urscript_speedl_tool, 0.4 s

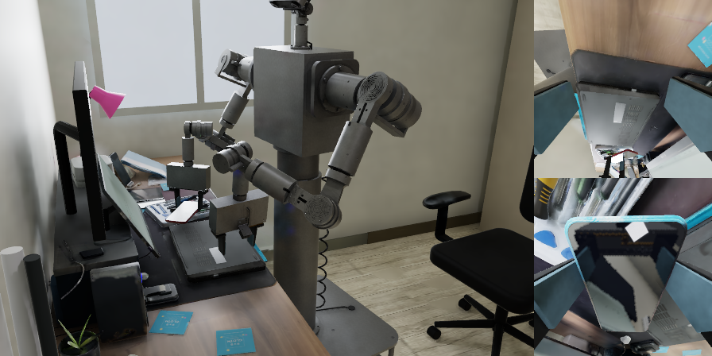R -285 683 1587, -3 100 -8, 97 0 -26, 78. L -83 615 1156, -8 99 15, -85 1 -52, 82. Base. Camera 766, 0 34 94, 100 0 0

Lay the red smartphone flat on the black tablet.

speedl(in_tool([0.229, -0.180, -0.003, 0.05, 0.00, 0.84]), a=5) # right
rq_move(68) # right
speedl(in_tool([-0.004, -0.003, 0.001, 0.01, -0.01, 0.01]), a=5) # left
rq_move(0) # left
set_base([0.000, 0.000, 0.000])
